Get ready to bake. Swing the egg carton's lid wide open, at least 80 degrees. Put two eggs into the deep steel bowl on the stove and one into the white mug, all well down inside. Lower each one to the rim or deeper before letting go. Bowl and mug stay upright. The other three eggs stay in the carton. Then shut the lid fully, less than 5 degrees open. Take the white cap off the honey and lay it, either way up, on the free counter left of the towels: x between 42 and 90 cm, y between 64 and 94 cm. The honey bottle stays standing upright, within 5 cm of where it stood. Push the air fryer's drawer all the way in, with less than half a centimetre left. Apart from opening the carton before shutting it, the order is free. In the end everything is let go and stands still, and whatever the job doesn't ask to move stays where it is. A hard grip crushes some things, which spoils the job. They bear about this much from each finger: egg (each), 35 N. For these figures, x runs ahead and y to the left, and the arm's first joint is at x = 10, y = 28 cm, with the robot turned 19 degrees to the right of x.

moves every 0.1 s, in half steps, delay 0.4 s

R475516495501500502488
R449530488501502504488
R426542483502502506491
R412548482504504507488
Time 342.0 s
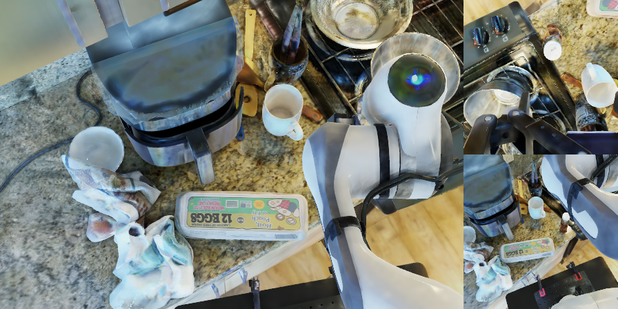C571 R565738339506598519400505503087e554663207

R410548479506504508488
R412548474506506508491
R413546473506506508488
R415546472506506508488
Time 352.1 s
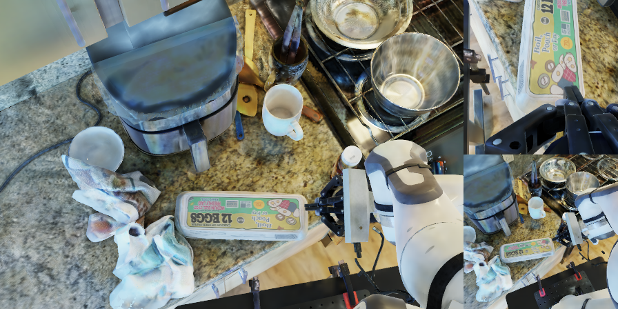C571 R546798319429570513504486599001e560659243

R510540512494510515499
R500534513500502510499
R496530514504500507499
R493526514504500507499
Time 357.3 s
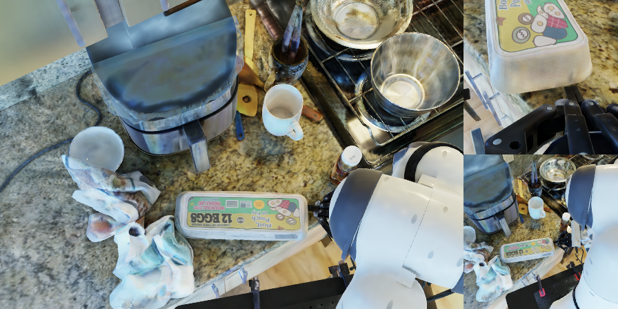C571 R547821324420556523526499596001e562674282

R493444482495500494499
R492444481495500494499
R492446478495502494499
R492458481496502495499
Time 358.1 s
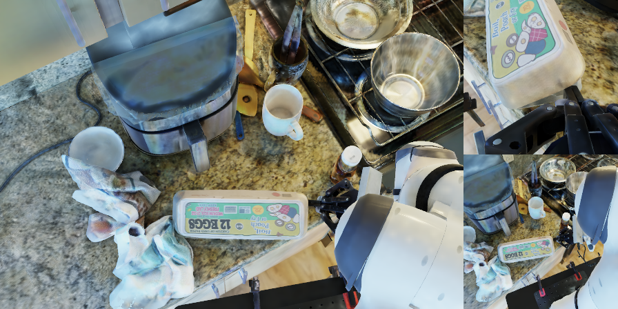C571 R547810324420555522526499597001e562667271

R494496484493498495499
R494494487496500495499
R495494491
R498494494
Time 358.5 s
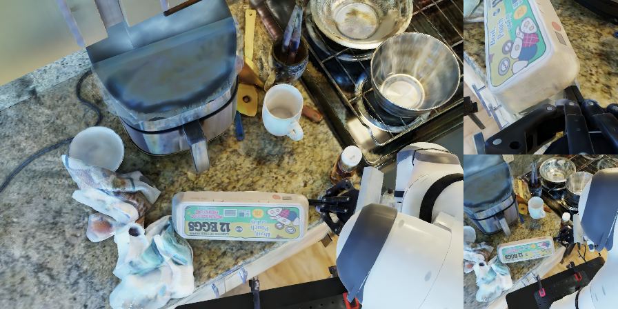C571 R547808323420555523526499596001e561666267

R500496497
hold
hold
R503504503
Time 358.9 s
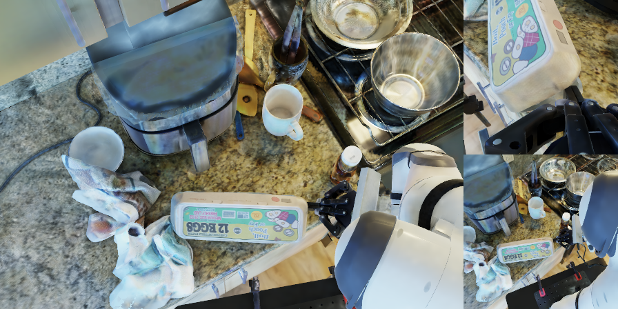C571 R546807322421557521526500597001e561665265

R503504503
R503504503
R503504503
R503504503
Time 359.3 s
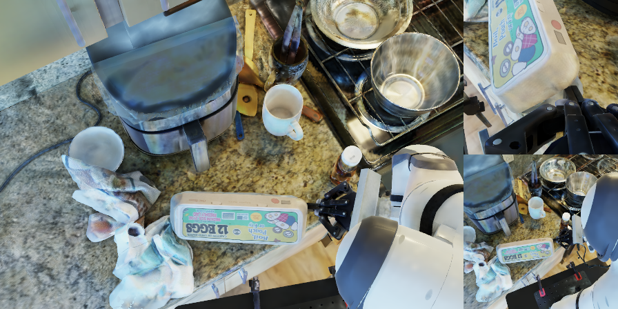C571 R546807321421557522526500596001e561664264

R503504503
R503504503
R503504503
R503504503
R503504503
R503504503
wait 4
R497498500
R497496500
R514486499500498500499
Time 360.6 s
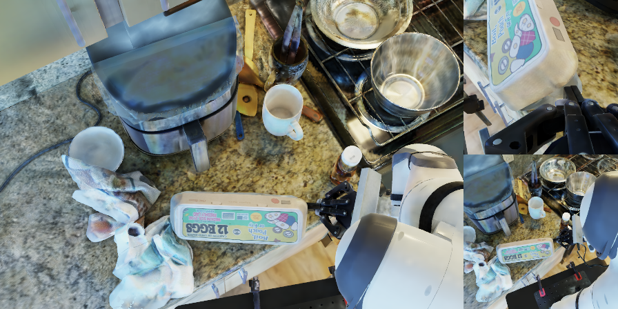C571 R546807322421558521526500596001e561664264

R534476498
R530462496504482492499
R521448493505472488499
R502436493506462482499
R486428493509458480499
R475430495509456477499
R469436497510456474499
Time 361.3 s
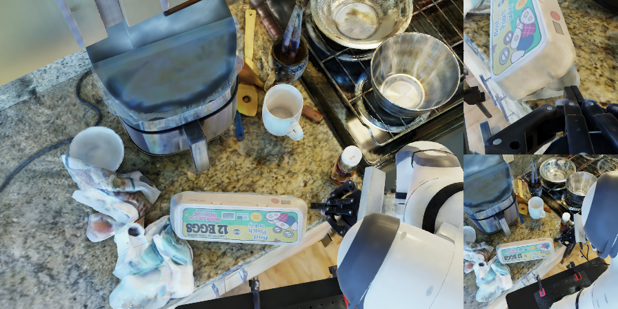C571 R550806321422560518521499598001e561664263

R467446498511458473499
R466456502510458471499
R464466506511458470499
R461474509511456470499
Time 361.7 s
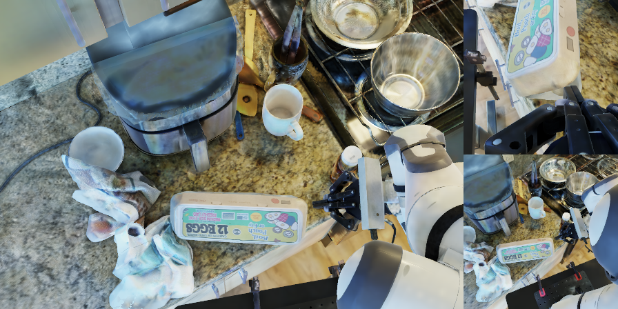C571 R548797320426567501495493600001e560661254

R456480513511456470499
R454486517513456471499
R453488518513456471499
R454490520513456471499
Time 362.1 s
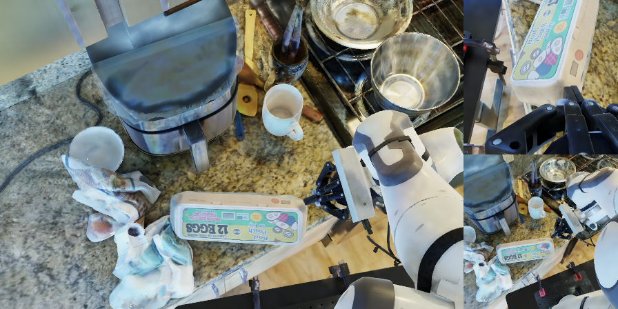C571 R543792321435575489473490596001e558660247

R454490520513456471499
R454490523513456471499
R452490524513456471499
R454492525511456473499
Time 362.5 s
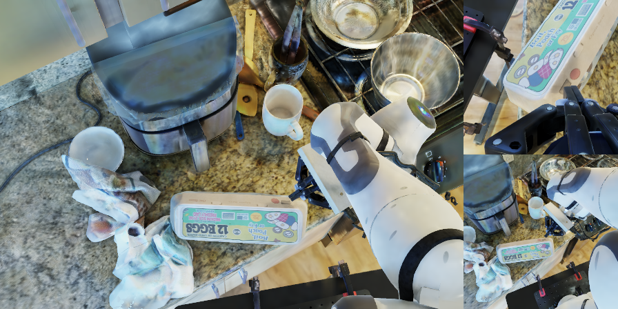C571 R536790323449584479450490586001e555659245

R455494527511456473499
R455498530511456473499
R455502530513456471499
R455506530513456471499
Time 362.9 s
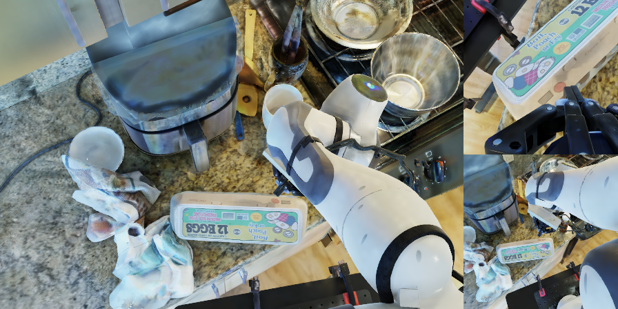C571 R528789325466590474429494571001e552659246

R453524531511462475499
R450538531509468482499
R456564528505482488499
R462582526504490492499
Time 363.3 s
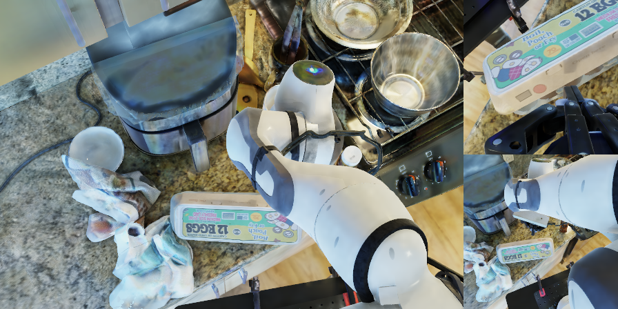C571 R521788328485595472414501552001e549659248

R475576523503496495499
R485574510
R490568498
R491528474507500496499
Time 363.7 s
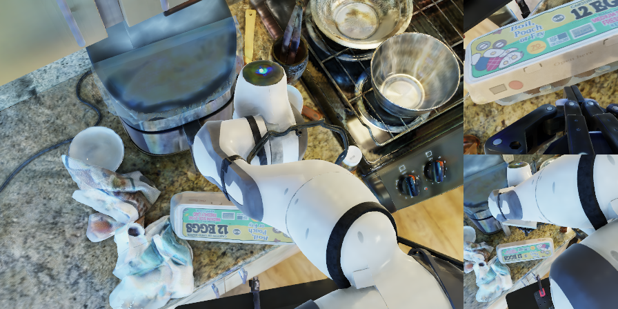C571 R513793330496597474408507538001e545661253

R491492451512500498499
R490464438517500499499
R495448434520500499499
R501444429523500499499
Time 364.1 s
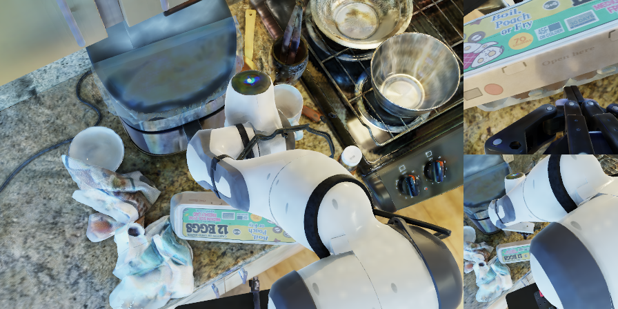C571 R511804331498597474407508537001e542663261

R505448424522500498499
R505458421522500498499
R505466421522500498499
R505476421523500499499
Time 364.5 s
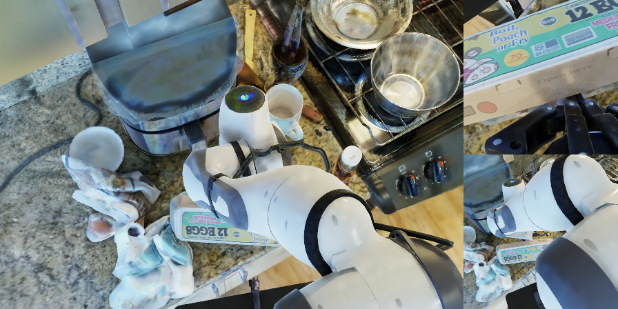C571 R509801324498598479407507537001e543661253

R506482420523500499499
R507488440519500498499
R508490460514500499499
R510494510512504498499
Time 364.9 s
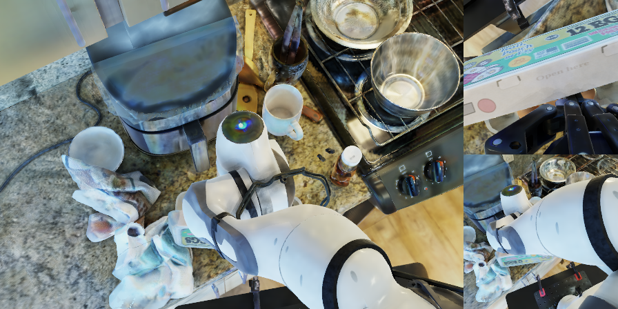C571 R508797314499599486407504538001e548659239

R514500545510508500499
R513504557507508499499
R517512558507522499520
R516520557506534498520
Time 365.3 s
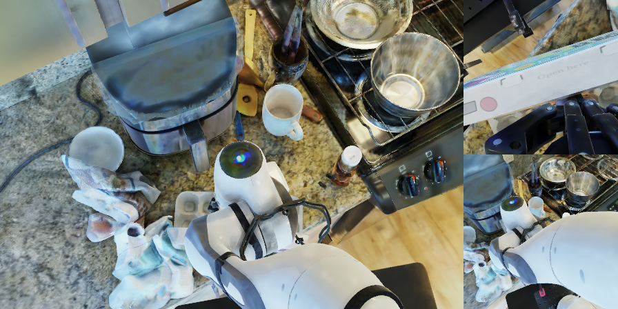C571 R508796308500600491407503538001e551659230

R518524550507542496533
R516524544507540496523
R513522538506536498514
R507514528506524498500
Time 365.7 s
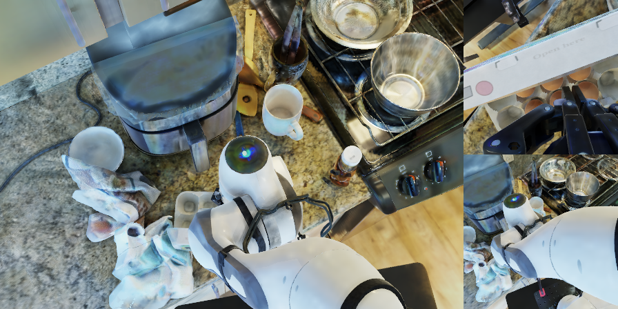C571 R510796314499600494410501544009e550658232

R508510525505520496517
R506508523505520496517
R506510523506520498517
R508510525506520498507
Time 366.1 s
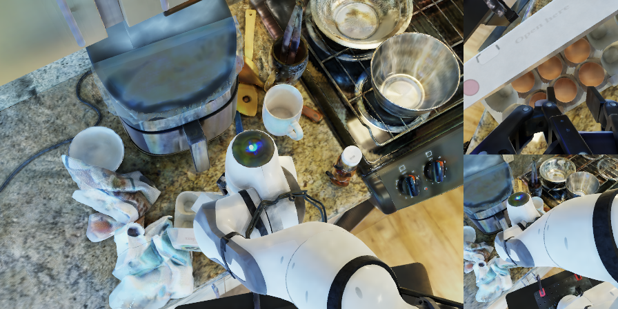C571 R512799319499600496421501561037e548658238

R508512525506520498500
R505508522504516499500
R503506516504508499500
R500502513
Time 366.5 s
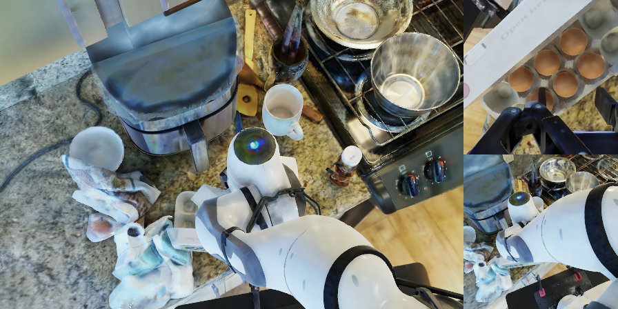C571 R513801321499600497428501569054e547659240

R499500508
R499500508
R499500508
R501500507
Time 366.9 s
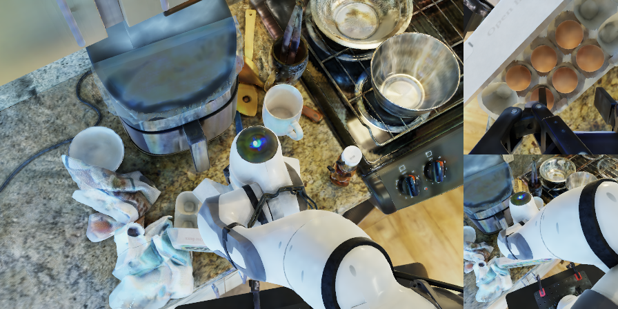C571 R514802323499600498433501574054e546659242

R501500504
hold
hold
hold
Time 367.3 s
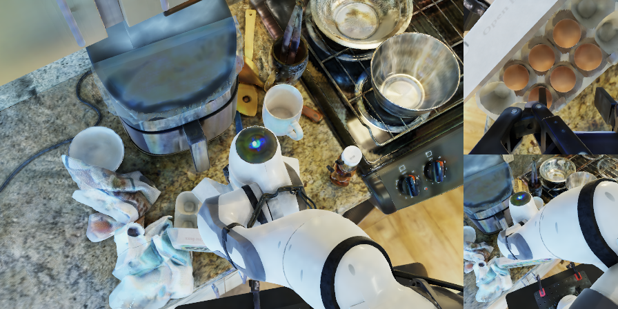C571 R514802323499600499433500574054e546659243

hold
R500506500
R502512499
R502518499
R502522496
R502522496
R503522495
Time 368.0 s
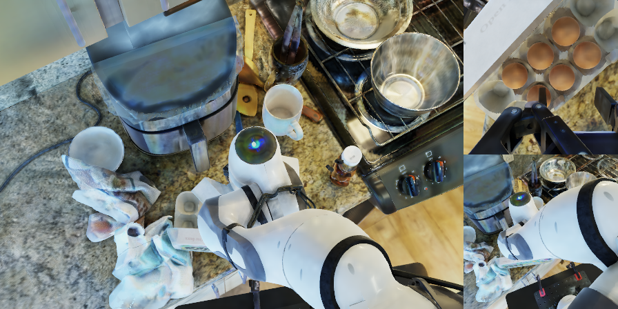C571 R514802324500600500433500574054e546659243

R503522495
R503522495
R505522493
R505518493
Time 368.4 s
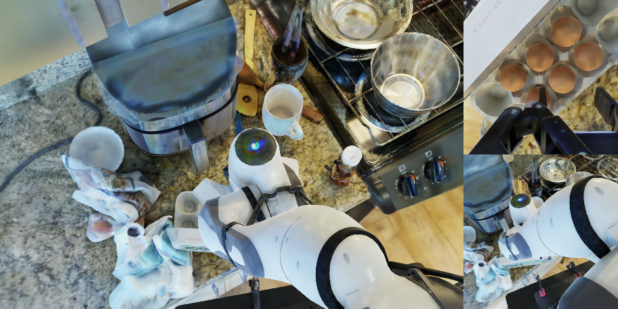C571 R514805324500600500433500574054e545659246

R504518492
R504518492
R504520492
R504522492
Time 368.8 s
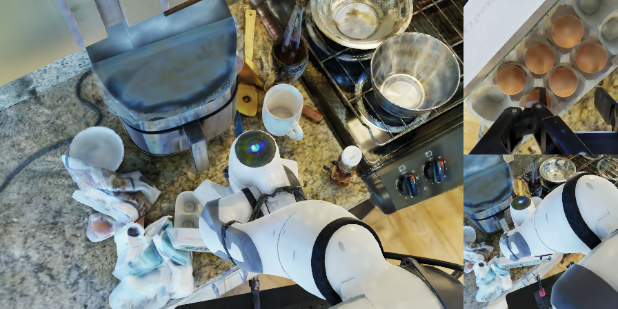C571 R514808324500600500433500574054e544660249

R504522492
R504522492
R505522493
R505522493
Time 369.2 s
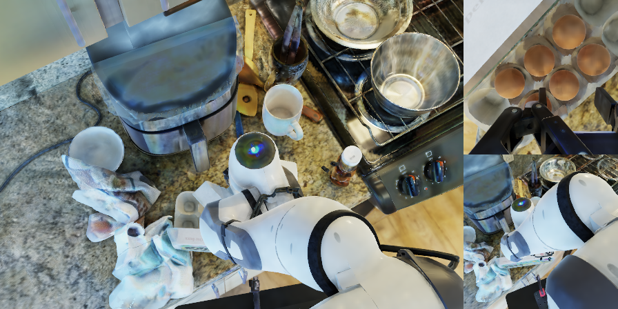C571 R514810324500600500433500574054e544660252

R505522493
R505518493
R505512493
R503506495
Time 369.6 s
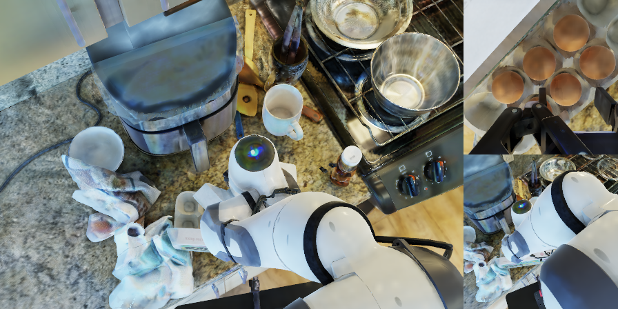C571 R514814324500600500433500574054e543661255

R503502495
R503500495
R503498495
R503498495
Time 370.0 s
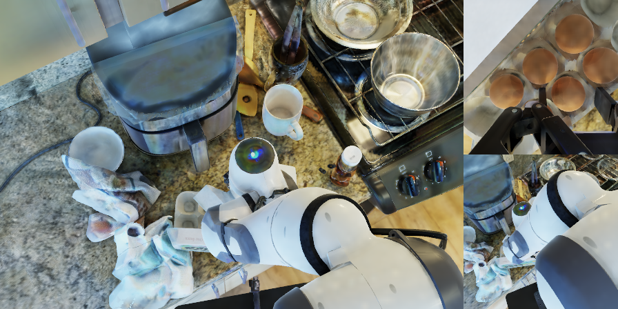C571 R514816324500600500433500574054e542662257

R503498495
R503498497
R503498497
R503498497
R503498497500502500474
R503496497500502500474
R502498496499500498478
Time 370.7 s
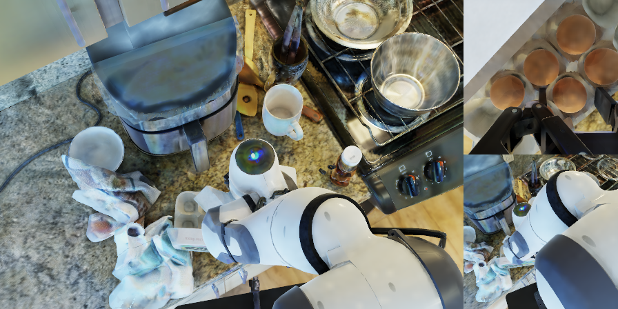C571 R514816324500600500433500574054e542662257

R502500496499500498488
R502500496499500498492
R502500499499500498492
R502486499499500498492
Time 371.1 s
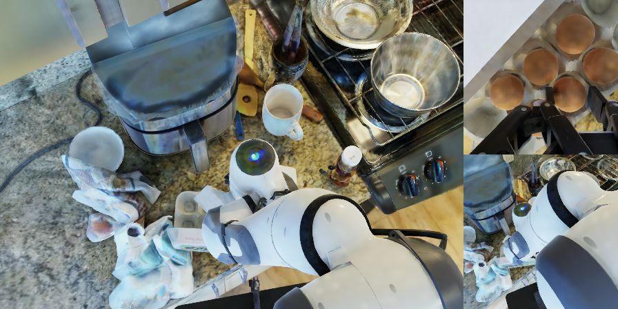C571 R514816324499600500433499575038e542662257

R502472499
R502440499
R500412500
R500376503
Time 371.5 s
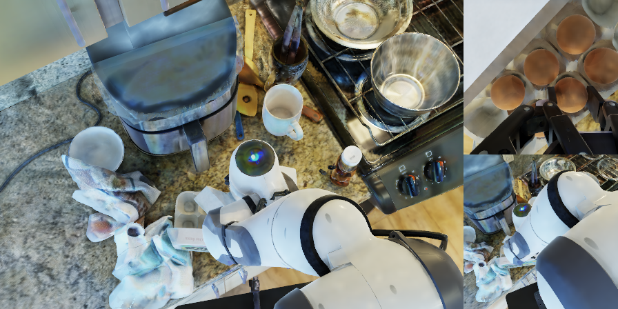C571 R514816323500600500433500575036e543661256

R497352505
R510342518
R524344529499498506490
R547360547499496506490
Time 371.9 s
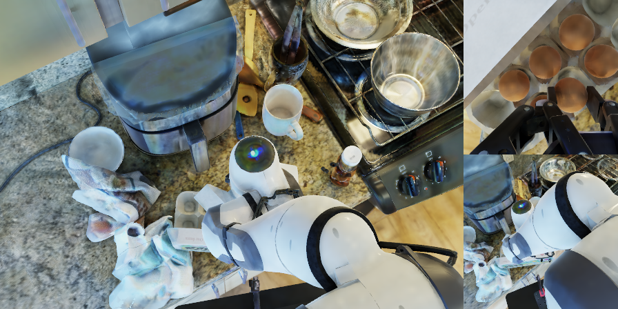C571 R515810323502600499434501575036e544660250

R564376562498496507490
R567408569498492507490
R567434569497490505490
R563454570497486503490
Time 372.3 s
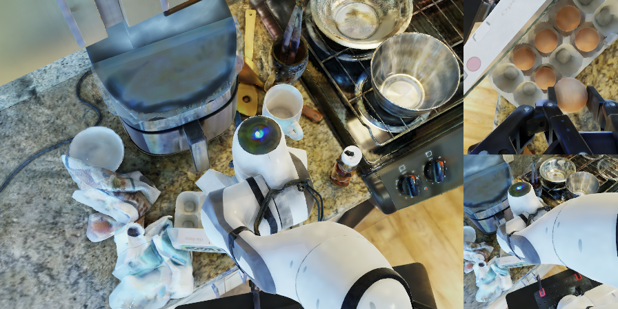C571 R519789325503600500435502576036e549658233

R563470570497484503490
R564482574496482501490
R566490577496480501490
R569496581496480501490
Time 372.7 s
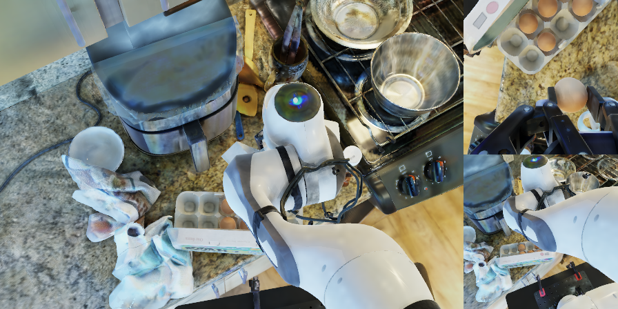C571 R530776333501600501434499576036e552659227

R569498583496480501490
R570500585494478499490
R570500585494478499490
R571500586494478499490
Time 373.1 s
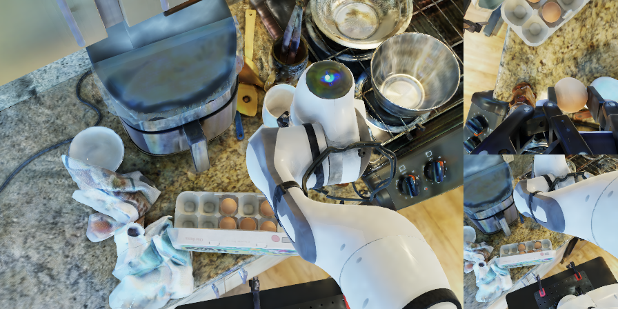C571 R541772341500600502430499572036e553659232

R573500585496480501490
R573500585496480501490
R571500586496480501490
R568500586496480501490
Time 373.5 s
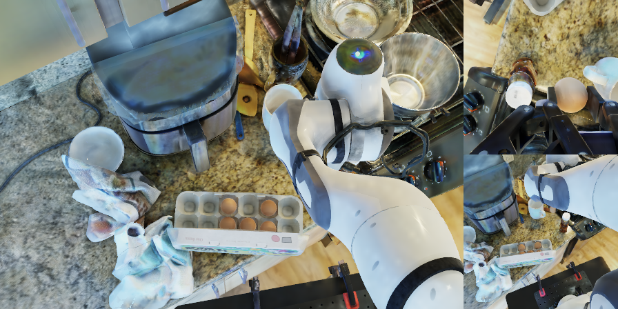C571 R553772350500600502425499566036e553659240

R567502587497480503490
R565504589495480504490
R565504589497480505490
R565504589497480505490
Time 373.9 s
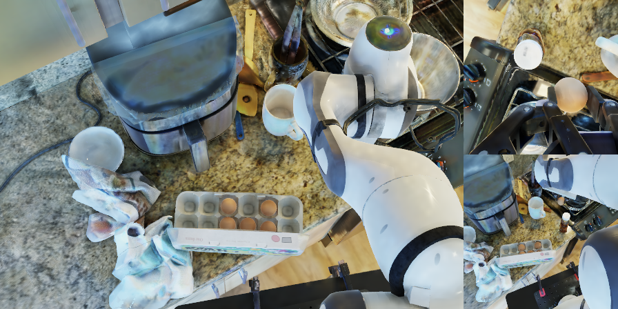C571 R565772359501600501420500561036e554660249

R567504590497480505490
R565506592497480505490
R565506592497478505490
R564508593497478505490
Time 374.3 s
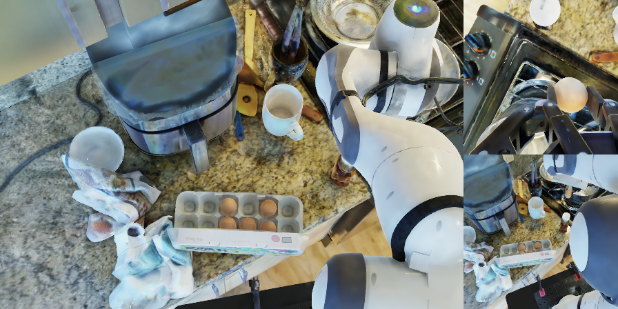C571 R577771368502600501416501555036e554662258

R561508590498480504490
R542508577498484504490
R533510569498484504490
R525508562498486504490
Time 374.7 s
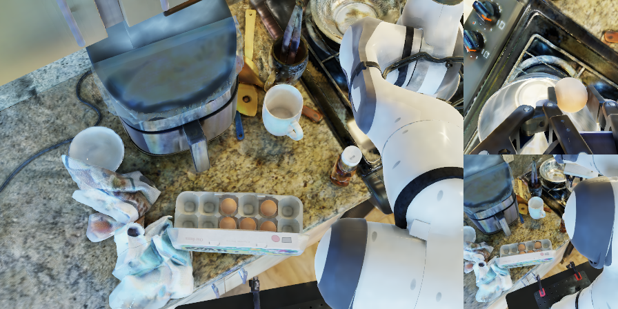C571 R590771378502600501412501548036e556666269

R520508559499486506490
R519508554499488506490
R515508550499488506490
R508508545499488506490
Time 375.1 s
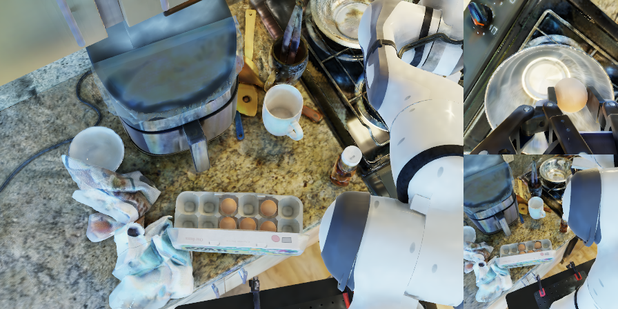C571 R597771384502600500410502544036e558670276

R504510543499488506490
R502510540499490506490
R502510540499490506490
R503510539499490506490
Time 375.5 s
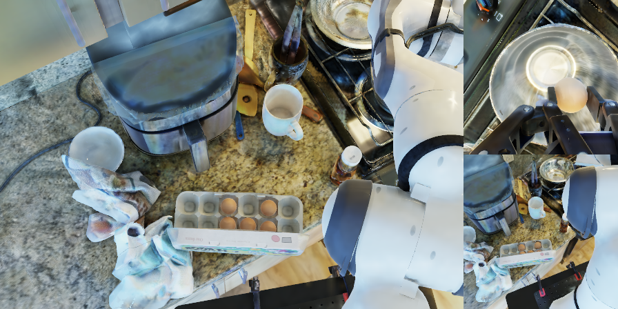C571 R602770388503600500409502541036e560673280

R498510535499490506490
R493510532499492506490
R489510527501492507490
R485510526501492507490
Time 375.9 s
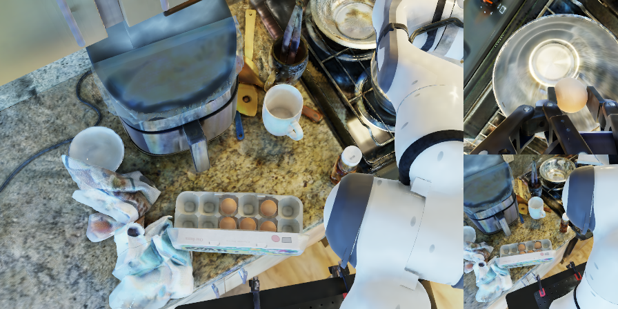C571 R604770391503600500408503540036e561674282

R486510524501492507490
R486510524499492506490
R489510522499494506490
R493508516
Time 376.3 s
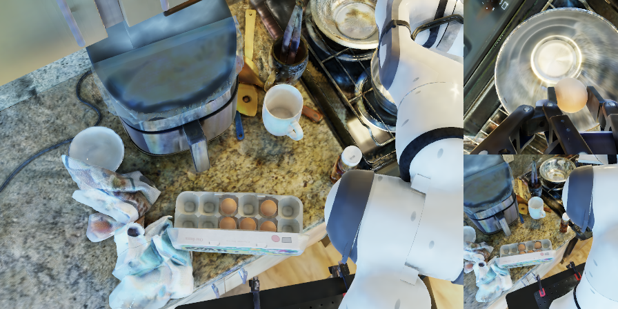C571 R605770392503600500408503539036e561675284

R495504509
R498500504
hold
R500496497
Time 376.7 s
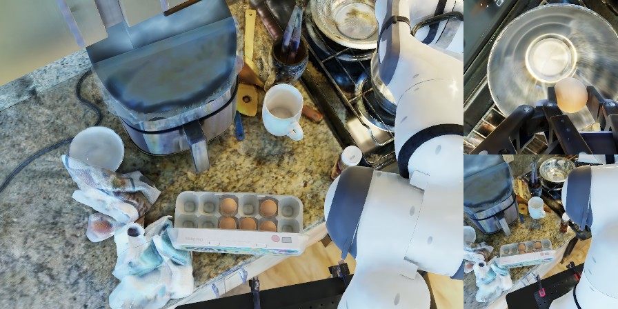C571 R604771394500600500407500537036e561677285

R499498496
R499498496
R499498496
R497498497
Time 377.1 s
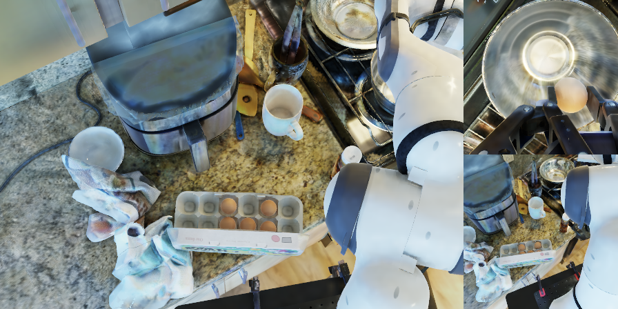C571 R604772395500600500407500536036e561678287

R497498497
R497498497
R499498496
R499498496
R499498496
R499498496
R499498496
R499500496
R499502496
R499502496
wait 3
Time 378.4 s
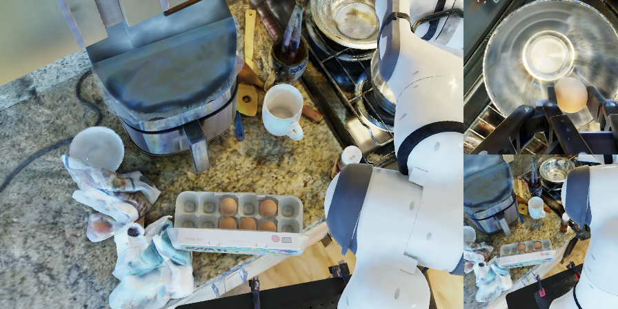C571 R604771395500600500407500536036e562678287

hold
hold
R501530504
R504560505
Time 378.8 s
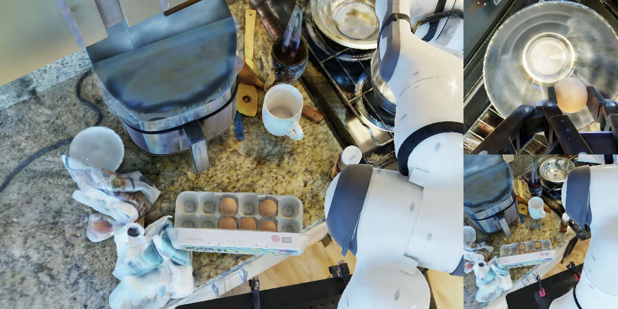C571 R604772395499600499407500536036e562677286

R504574507
R507592512
R511600517
R512592518
R514586520
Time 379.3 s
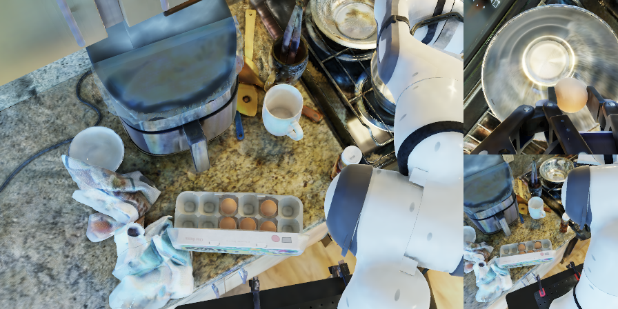C571 R603775393499600499407500536036e562678287

R511576520
R511566520
R510556518
R510548518
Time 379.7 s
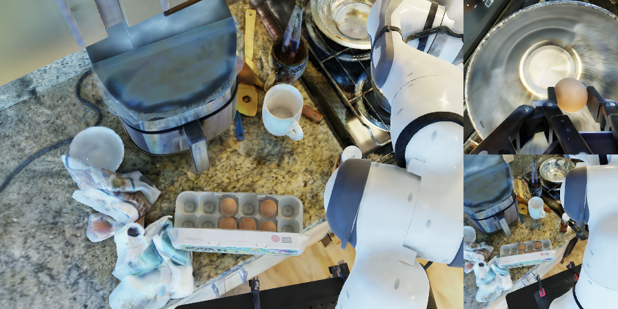C571 R603787393499600498407500537036e562680290

R510540518
R508536516
R508534516
R508532516
